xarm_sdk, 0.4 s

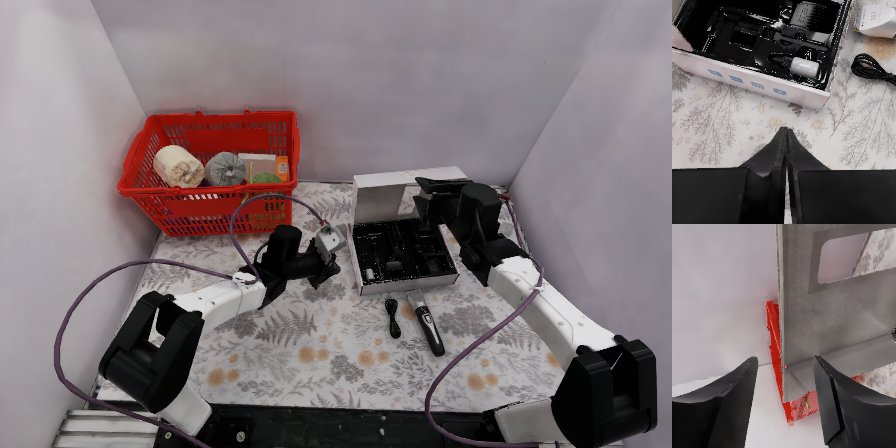R 465 -159 290, 95 15 -28, -28 -4 -96, 46. L 352 31 116, 42 -80 -42, -88 -47 1, 0. Camera -86 41 858, 62 -1 -79, 2 -100 2
right.set_servo_cartesian([465.1, -159.2, 290.2, -106.1, 0.3, -81.4])
right.set_gripper_position(461)
left.set_servo_cartesian([351.7, 30.8, 116.0, 178.6, -64.9, -60.7])
left.set_gripper_position(0)

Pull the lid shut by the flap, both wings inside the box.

right.set_servo_cartesian([511.3, -149.8, 277.4, -106.1, 0.2, -81.2])
right.set_gripper_position(456)
